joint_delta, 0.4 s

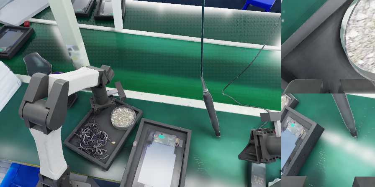R joints -38 81 65 -83 -38 -62, 184 -327 145, 28 57 -77, 44 -79 -42, 20. L joints -9 112 76 -54 1 50, 325 259 25, 0 -1 -100, -86 -52 1, 2. Camera -79 -24 771, 59 11 -80, 18 -98 0

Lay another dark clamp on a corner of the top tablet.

L500495528466497500498
